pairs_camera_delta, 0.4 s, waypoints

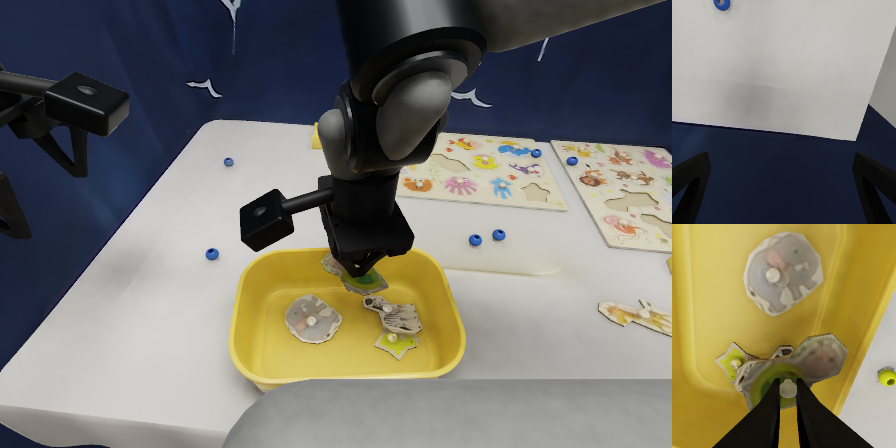R 23 46 368, -1 70 71, -23 -70 68, 10. L -278 -28 321, 1 72 69, 0 69 -72, 90. Base. Camera 390, 0 -70 -72

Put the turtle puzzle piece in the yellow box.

R: position x=-1 y=+40 z=+27 rotation rx=-0.3 ry=+0.3 rz=-1.0 grip=-10 | L: position x=+0 y=+0 z=+0 rotation rx=-0.1 ry=+0.4 rz=+0.0 | base forward=+0 left=+0 turn_left=+0.0
